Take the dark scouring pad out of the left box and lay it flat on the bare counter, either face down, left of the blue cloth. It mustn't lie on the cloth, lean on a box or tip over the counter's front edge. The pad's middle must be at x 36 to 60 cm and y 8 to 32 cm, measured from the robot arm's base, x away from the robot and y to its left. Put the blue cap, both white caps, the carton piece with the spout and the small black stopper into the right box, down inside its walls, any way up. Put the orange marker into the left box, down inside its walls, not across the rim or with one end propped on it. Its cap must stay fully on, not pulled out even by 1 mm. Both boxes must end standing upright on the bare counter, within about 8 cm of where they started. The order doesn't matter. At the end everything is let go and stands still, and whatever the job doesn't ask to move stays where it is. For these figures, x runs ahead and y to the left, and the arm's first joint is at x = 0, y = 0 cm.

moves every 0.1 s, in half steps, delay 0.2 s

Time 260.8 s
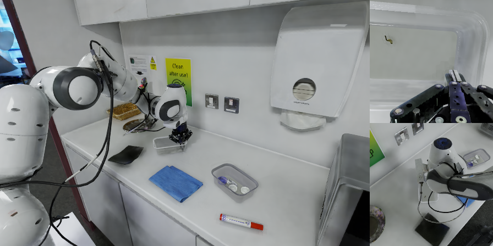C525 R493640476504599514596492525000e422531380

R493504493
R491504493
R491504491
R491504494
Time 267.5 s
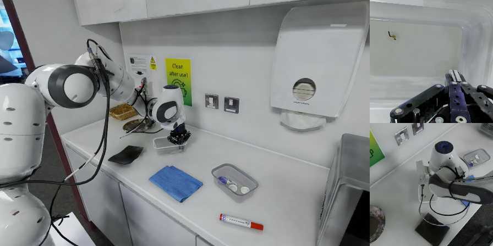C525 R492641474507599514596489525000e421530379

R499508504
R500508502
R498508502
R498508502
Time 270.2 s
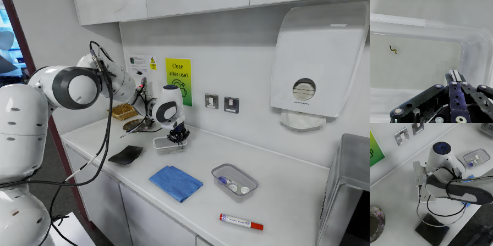C525 R491641480507598517595489528000e421531381

R491500505496506501500
R491496503496506501500
R491490503496506501500
R491478503496506501500
R491464503496506501500
R492442501496506501500
R496420501496506501500
R498402498496506499500
R497390493496506499500
R496408489496506499500
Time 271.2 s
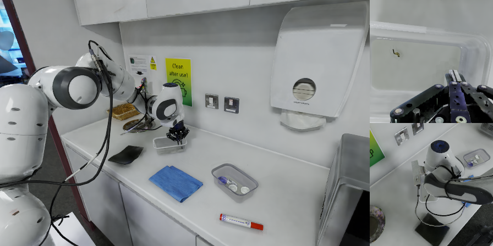C525 R490638481506598517595490528000e421531381

R496432485496506497500
R499452484496506497500
R499466482496506497500
R499468482494506499500
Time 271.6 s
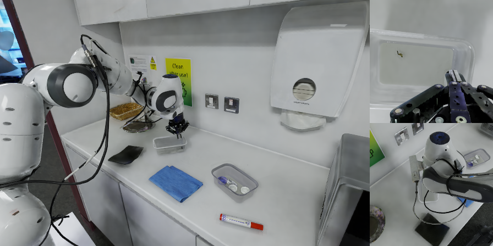C525 R490630482505598518595490528000e420529379

R499468482494506499500
R501468484496506497500
R502474488497504495500
R501484492
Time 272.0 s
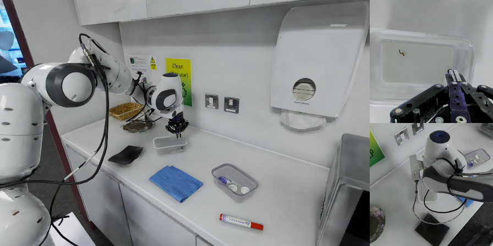C525 R489628481505599517596491527000e419529378

R499498496
R498506498
R500508498
R500508498
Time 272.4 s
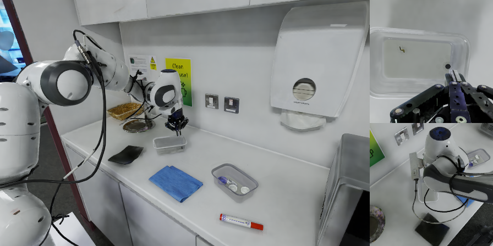C525 R489625480507599515596490526000e418527377

R500506500
R502504500
hold
hold
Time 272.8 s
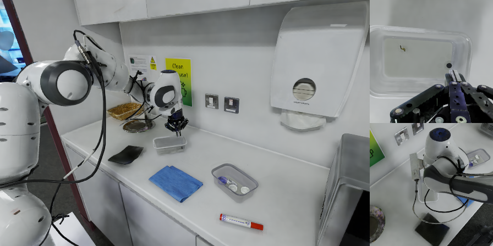C525 R489625480507599515596490526000e418527377

R501500504
R501500504
R501500504500490500520
R503500505500478500520
R503500505498464500517
R503500505496454499507
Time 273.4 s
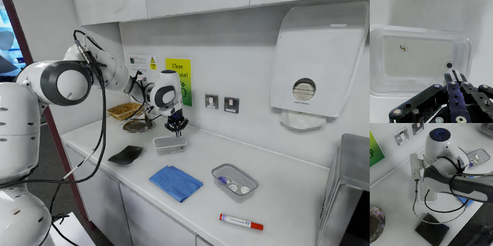C525 R489625480507599515596490527008e418527377

R503500505496450499500
R503498505494446501500
R505498505494444501500
R507498507492444501500
